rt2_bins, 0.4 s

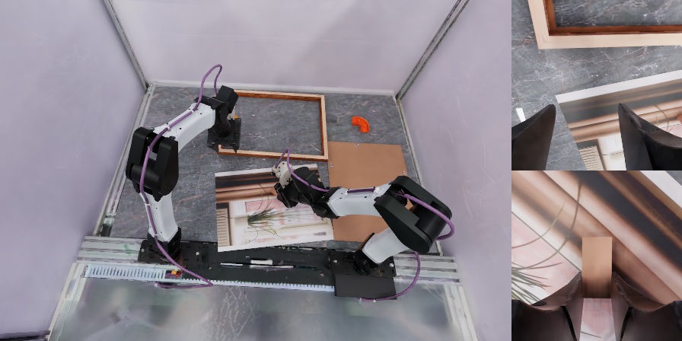R 226 -45 22, 47 58 -67, 78 -63 0, 24. L 361 158 99, 27 -7 -96, -2 -100 7, 60. Camera -166 33 910, 48 2 -88, 6 -100 1

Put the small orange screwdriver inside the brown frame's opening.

0 123 122 146 126 129 128 125 162 128 122 127 103 112 122
